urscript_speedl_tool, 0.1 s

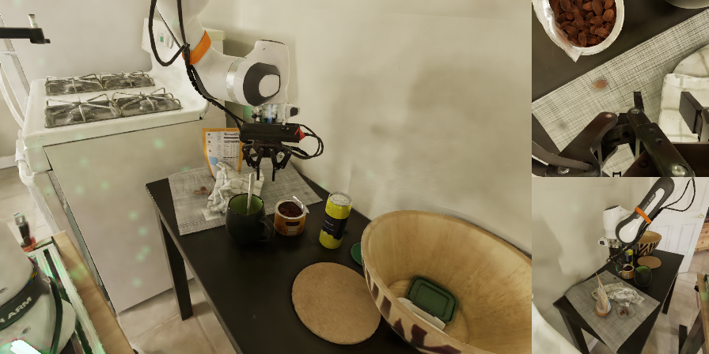R 20 412 657, 1 100 -6, -100 1 8, 40. Camera 519, 3 53 85, 100 -5 0

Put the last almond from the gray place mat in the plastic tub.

speedl(in_tool([-0.002, -0.115, 0.035, 0.01, 0.09, -0.59]), a=5)
rq_move(142)
